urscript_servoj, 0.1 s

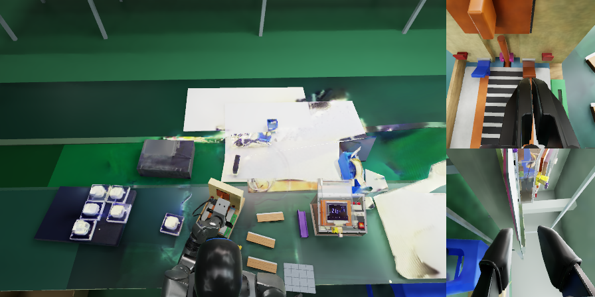R joints 35 -6 2 39 -52 -7 -82, 4 -295 12, 80 -60 0, -5 -7 100, 25. L joints -39 2 -14 -18 -42 82 35, 317 -11 115, 67 -32 -67, -42 -91 0, 2. Camera -97 -6 1178, 57 0 -82, -1 -100 -1
servoj([0.6057, -0.1121, 0.0269, 0.6797, -0.9073, -0.1283, -1.4232]) # right
rq_move(176) # right
servoj([-0.6884, 0.0391, -0.2487, -0.3056, -0.7331, 1.4397, 0.6185]) # left
rq_move(249) # left

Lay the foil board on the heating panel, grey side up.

servoj([0.5294, -0.0962, 0.0316, 0.8212, -0.9371, -0.0871, -1.5024]) # right
rq_move(248) # left
